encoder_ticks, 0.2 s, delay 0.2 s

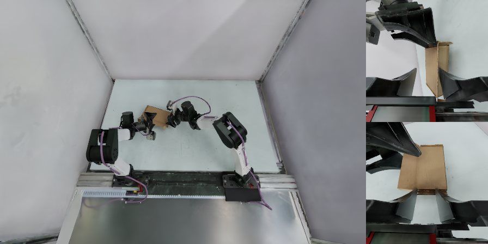R joints 40 122 72 24 -28 -11, 370 109 69, 30 87 -39, 94 -33 -2, 54. L joints 2 92 30 22 57 109, 358 194 91, 45 -83 -34, -40 16 -90, 63. Camera -179 2 985, 50 2 -87, 1 -100 -1
2507,3438,2865,2322,1729,1919,54,2067,3094,2389,2303,2699,3283,63

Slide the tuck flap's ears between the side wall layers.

2502,3428,2864,2343,1735,1924,53,2041,3118,2363,2373,2711,3253,62
